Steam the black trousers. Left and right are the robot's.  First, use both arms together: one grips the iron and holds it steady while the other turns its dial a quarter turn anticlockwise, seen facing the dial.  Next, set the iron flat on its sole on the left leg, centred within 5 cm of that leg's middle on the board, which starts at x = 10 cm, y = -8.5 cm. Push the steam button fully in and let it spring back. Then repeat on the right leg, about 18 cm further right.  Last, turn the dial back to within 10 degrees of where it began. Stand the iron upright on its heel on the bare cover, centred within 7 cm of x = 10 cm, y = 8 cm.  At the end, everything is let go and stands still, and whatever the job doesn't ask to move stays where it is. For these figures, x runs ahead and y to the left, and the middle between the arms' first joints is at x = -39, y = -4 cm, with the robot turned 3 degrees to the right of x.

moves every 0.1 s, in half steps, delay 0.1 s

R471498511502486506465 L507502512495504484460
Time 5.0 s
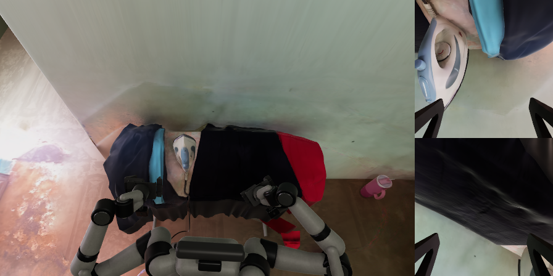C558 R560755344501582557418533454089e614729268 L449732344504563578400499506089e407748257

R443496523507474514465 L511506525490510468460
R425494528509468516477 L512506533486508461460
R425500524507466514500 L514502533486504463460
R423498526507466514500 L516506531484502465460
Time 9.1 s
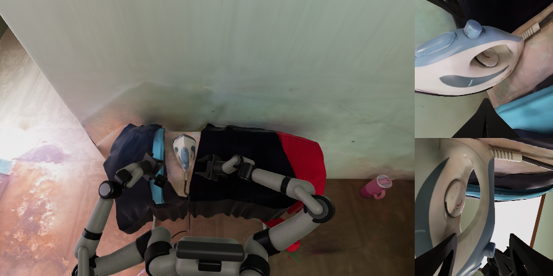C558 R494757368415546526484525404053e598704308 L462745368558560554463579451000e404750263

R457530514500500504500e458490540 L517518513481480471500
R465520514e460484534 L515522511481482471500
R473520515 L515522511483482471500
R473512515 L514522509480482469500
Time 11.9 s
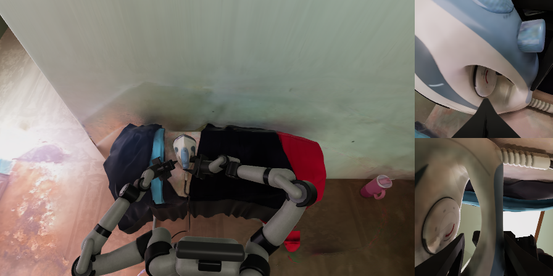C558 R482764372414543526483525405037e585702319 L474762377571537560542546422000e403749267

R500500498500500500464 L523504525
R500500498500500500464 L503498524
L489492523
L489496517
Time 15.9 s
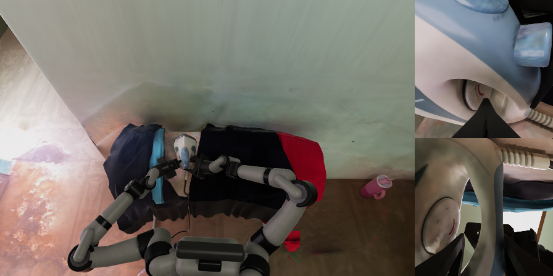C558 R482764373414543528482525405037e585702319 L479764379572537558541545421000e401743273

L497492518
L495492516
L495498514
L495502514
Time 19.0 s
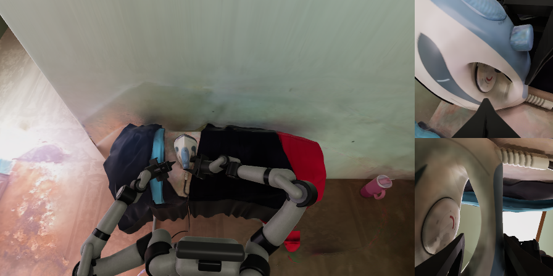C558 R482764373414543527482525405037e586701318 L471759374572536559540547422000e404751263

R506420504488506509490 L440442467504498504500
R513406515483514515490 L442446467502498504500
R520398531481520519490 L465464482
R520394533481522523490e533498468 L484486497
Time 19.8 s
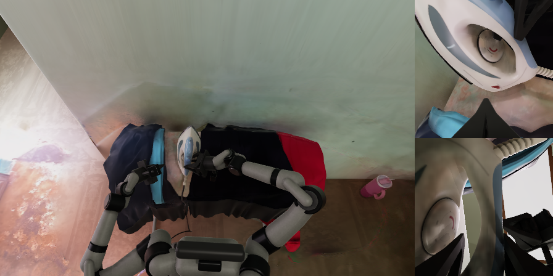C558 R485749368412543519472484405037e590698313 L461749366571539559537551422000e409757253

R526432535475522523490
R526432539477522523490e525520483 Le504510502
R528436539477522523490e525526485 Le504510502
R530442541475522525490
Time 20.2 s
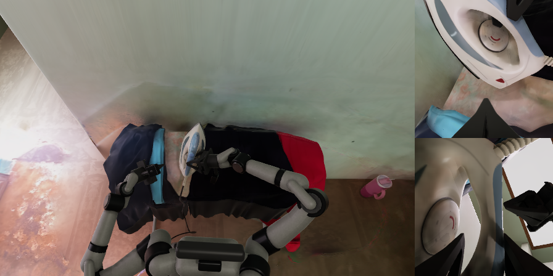C558 R487744369410540518465460415037e593700311 L460749367571539559538549422000e409758253

R532452543473524523490 L504496500
R534454540473524521490 L504498500
R536458542475522521490
R538460544475524521490e519526487
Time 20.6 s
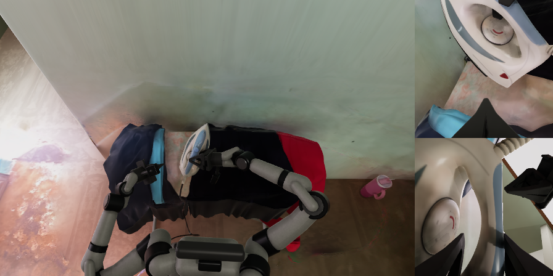C558 R490742371408535519463439431037e596704310 L460749367571538559538550422000e410759253

R538464546473524521490e519528487
R538466544473522521490
R538468544473522521490
R542470546473524521490
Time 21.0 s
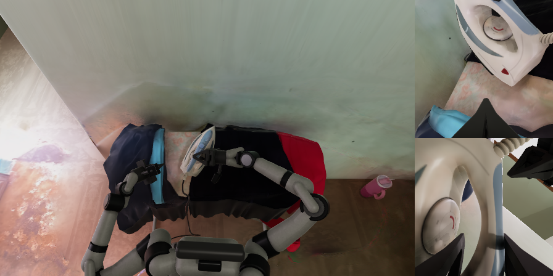C558 R494743374407530521463421451037e597708309 L460749367571539559538550422000e410759253

R544472546471522521490
R544472546471522519490
R544472548473522519490
R544472546473522519490
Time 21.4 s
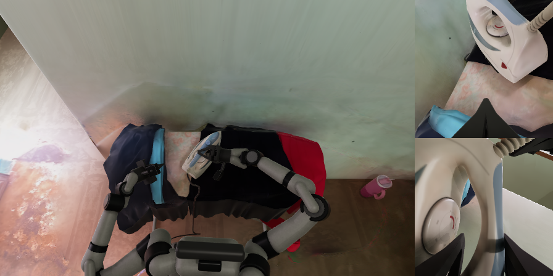C558 R499744379407527524467409474037e599710309 L460749367571539559538550422000e410759253

R546478546471522521490
R548484546471522521490
R548494546471520521490
R548504546471520519490
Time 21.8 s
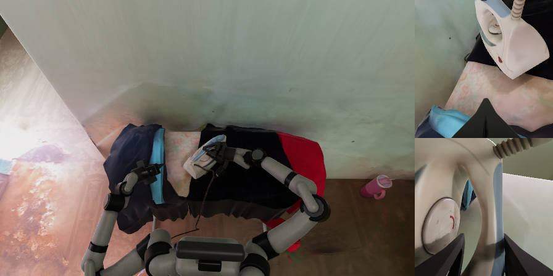C558 R504747384407524528475403499037e599712309 L460749367571539559538550422000e410759253

R542508542477518517490
R529508531483514513490
R521502525486510511490
R517488521492508508490
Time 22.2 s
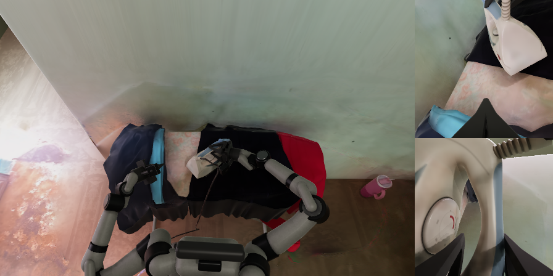C558 R510754388408522533484403518037e600716309 L460749367571539559538550422000e410759253

R515486521498506506490
R513486517502506506490
R515488517502506506490
R513488517502506506490e496492504
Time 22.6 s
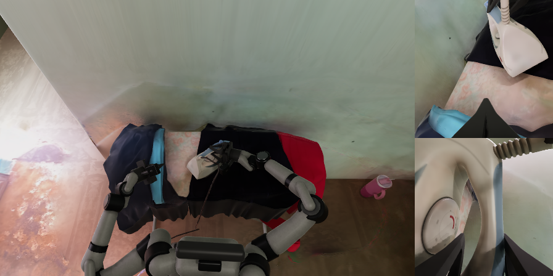C558 R511757389408522533485404522037e599717310 L460749367571539559538550422000e410759253

R513488517502504504490e496490504
R511490516
R511494518
R513496515502506502490
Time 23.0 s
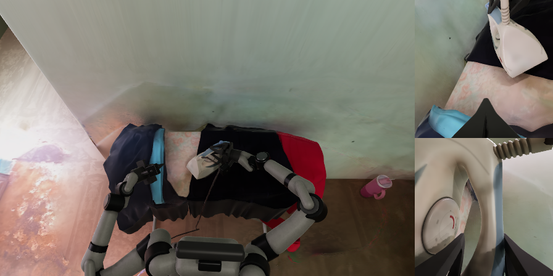C558 R511757389408520533487403522037e599717311 L460749367571539559538550422000e410759253

R513496515502506502490
R513494513
R513494513
R513494513
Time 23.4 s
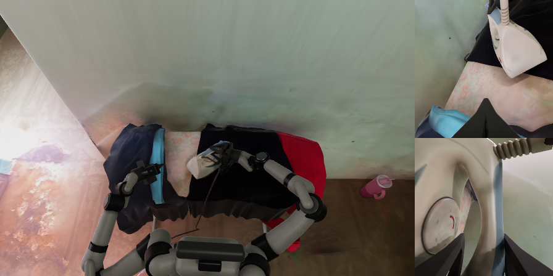C558 R511758390408519533488403522037e598717311 L460749367571539559538550422000e410759253

R513494513
R513494513
R511496512
R508496510
R506496506
R504496504
R504496504
R504498504
R504498504
R504496504
R502496504
R502496502
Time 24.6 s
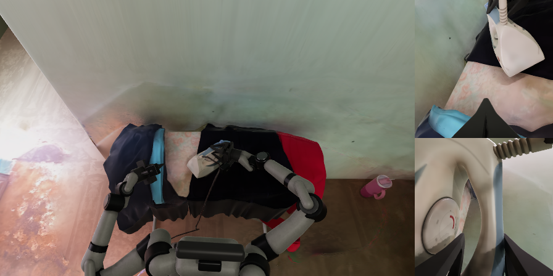C558 R512757391408519535488403522037e598717311 L460749367571539559538550422000e410759253

hold
hold
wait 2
R498498498500498500518
R498498498500498500518
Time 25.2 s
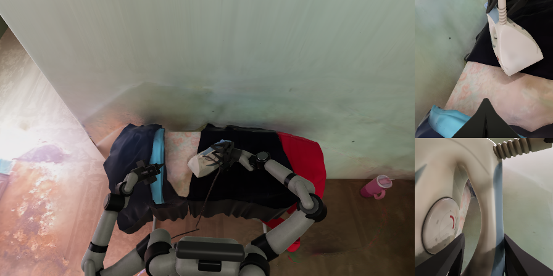C558 R512757391408519535488403522037e599717311 L460749367571539559538550422000e410759253

R498498498500498500517
R496506494
R496510494
R496510494
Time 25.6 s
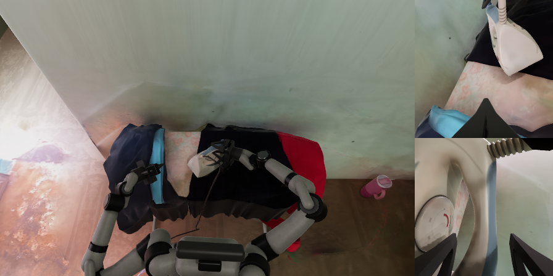C558 R513756392408519535488403521053e599717310 L460749367571539559538550422000e410759253

R498508496
R525502485
R551496476
R565484473
R561476477
R535454488
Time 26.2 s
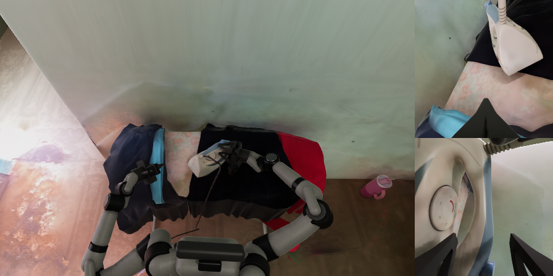C558 R522753389408517536490403522054e603717305 L460749367571539559538550422000e410759253

R516438503
R497440524
R492454540
R486486551
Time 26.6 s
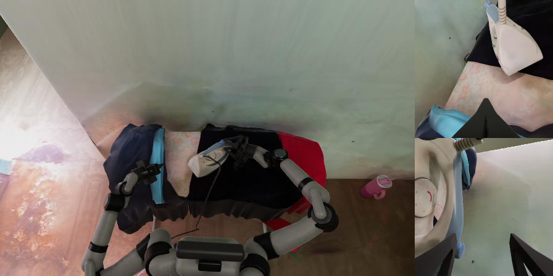C558 R526742391408516537491403521054e604714303 L460749367571539559538550422000e410759253

R478508543498496496500
R482518535
R483532519496498498500
R484538511496496496500
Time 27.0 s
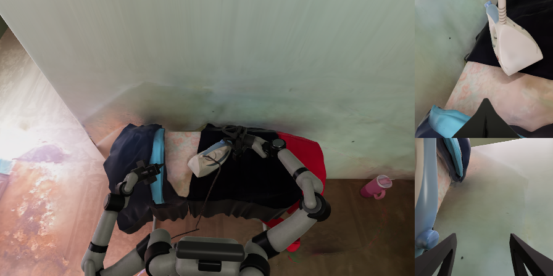C558 R525740400409517537490402520054e598711311 L460749367571539559538550422000e410759253

R486534507
R488530501
R490528492e500518502
R492530492e502520500
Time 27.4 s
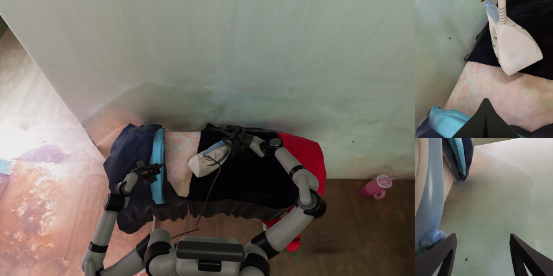C558 R523744402408517536490403521054e596713313 L460749367571539559538550422000e410759253

R492530492
R496528496
R496530496
R498526496
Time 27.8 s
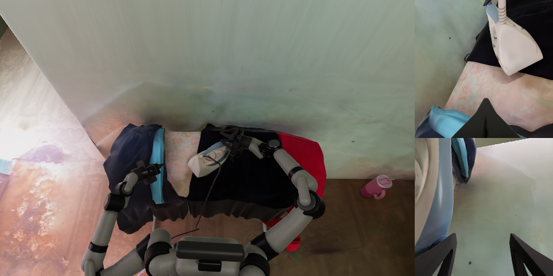C558 R522746401408517535490403520054e596715313 L460749367571539559538550422000e410759253

R498522496
R496520496
R496520496
R496520496
R496520496
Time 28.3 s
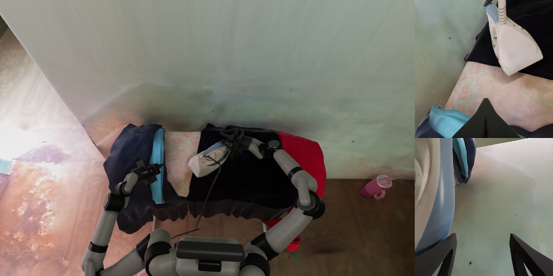C558 R522746401408516536491403520054e596716313 L460749367571539559538550422000e410759253

R496518496
R498514498
R498512498
R498512498
R500512498
R500510498
R500510498
R500510498
R500512498
R500512498
R500510498
R500510498
R504488498
R506464498
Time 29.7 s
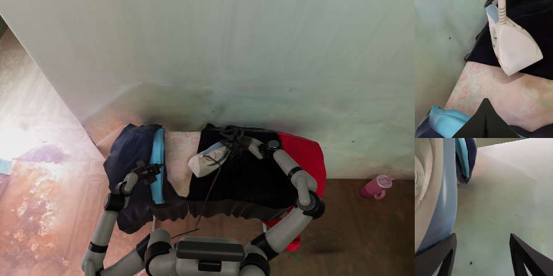C558 R522747401408517535490403520054e597715313 L460749367571539559538550422000e410759253

R511458473
R516458449500502502500
R517478437500502502500
R519490439502502500500
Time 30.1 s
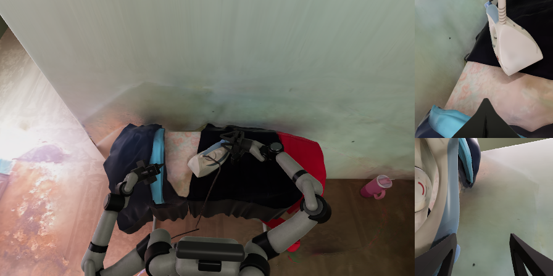C558 R523745394408521534487404523054e601713308 L460749367571539559538550422000e410759253

R514510459
R509526476502502502500
R490528494e496500506
R472518503e487490521
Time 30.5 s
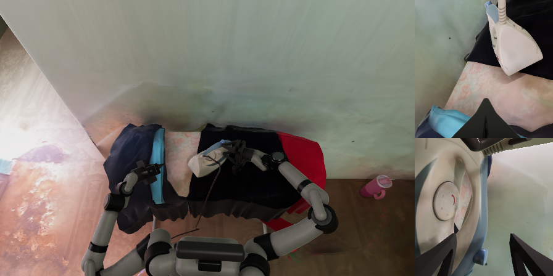C558 R525752387409523535485404524054e605716302 L460749367571539559538550422000e410759253

R463504512
R459494512
R469490514
R482490509
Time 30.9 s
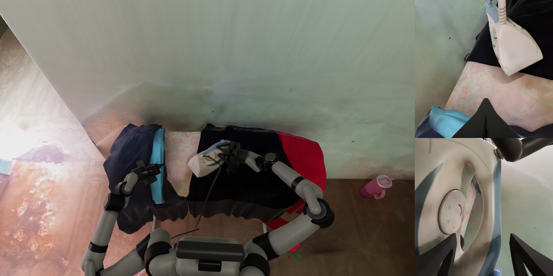C558 R519756388409524535484404524054e603715306 L460749367571539559538550422000e410759253

R484484509
R484484511
R480484509
R482486509
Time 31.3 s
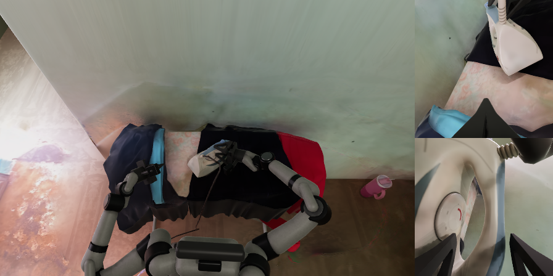C558 R516757389409524535484404524054e601715309 L460749367571539559538550422000e410759253

R484486511
R484484509
R486482507
R492482506
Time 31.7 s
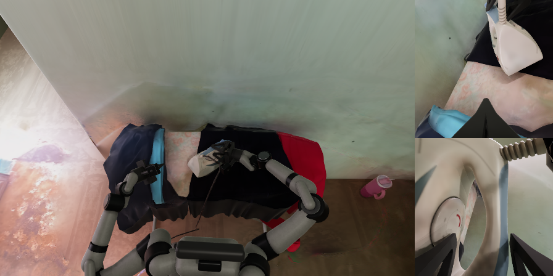C558 R513758390409524534483404524054e599715310 L460749367571539559538550422000e410759253

R496480506
R498480504
R498480504
R498480504
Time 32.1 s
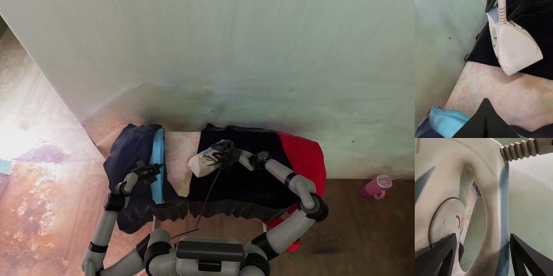C558 R513758391409524534484404524054e599715311 L460749367571539559538550422000e410759253

R498484504
R500488502
R500492500
R500494500
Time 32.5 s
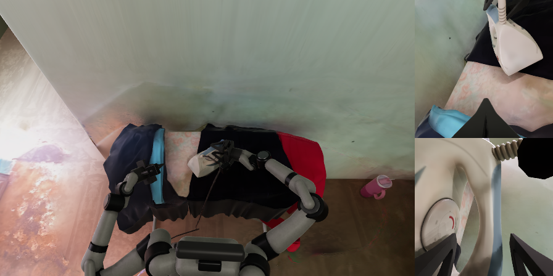C558 R513757391409523535485404524054e599715311 L460749367571539559538550422000e410759253

R500496500
R500496500
hold
hold
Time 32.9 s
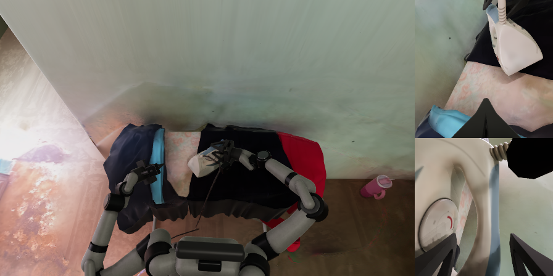C558 R512756391409522535485404524054e599715311 L460749367571539559538550422000e410759253

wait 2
R500500500500500500460
R500500500500500500460
R500498500500500500460
R500496502502502500464
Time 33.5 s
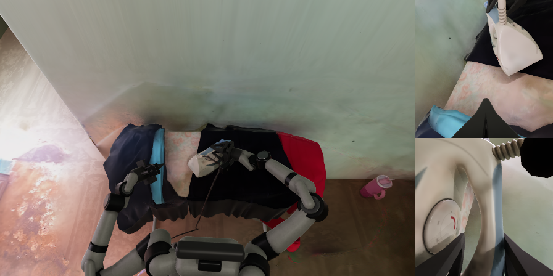C558 R512757391409523535485404524037e599715311 L460749367571539559538550422000e410759253

R500496502502502500464
R500496504502500500464
R508466502
R514438501500502500490
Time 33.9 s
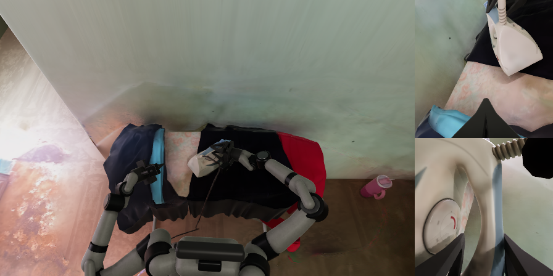C558 R512757391409523535485404524037e599714310 L460749367571539559538550422000e410759253

R542430502
R564430507506506506490
R571448511506508506490
R574466506504508504490
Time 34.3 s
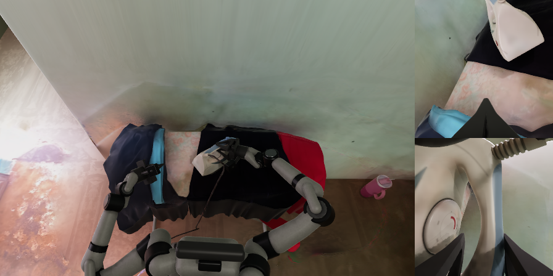C558 R520750390410525536484405526037e603712306 L460749367571539559538550422000e410759253

R574472502504506504490
R584472506504508506490
R561472509506508504490
R556476507506506504490
